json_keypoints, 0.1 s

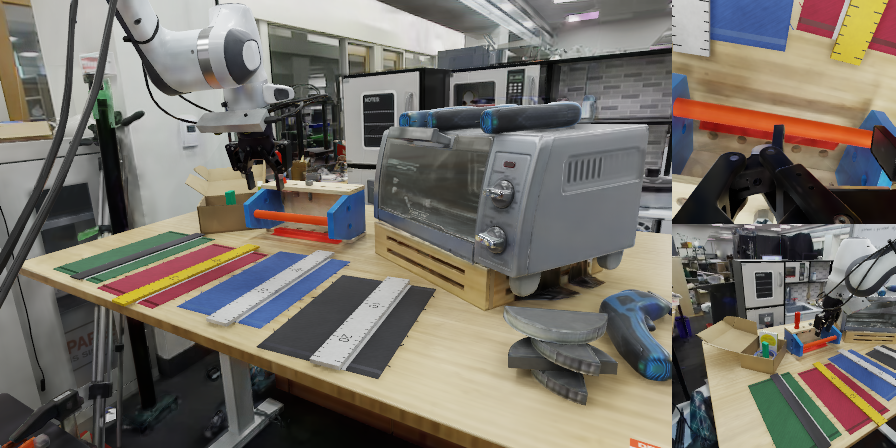R 663 203 138, 19 5 -98, -21 98 1, 62. Camera -16 -410 305, 81 52 -28, 53 -85 -5
{"arm": {"points": [639.9, 196.7, 255.1, 671.8, 162.8, 137.2, 654.6, 243.0, 138.0]}}

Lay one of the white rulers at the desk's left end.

{"arm": {"points": [607.3, 153.4, 252.3, 638.5, 119.0, 134.2, 621.1, 199.4, 134.9]}}
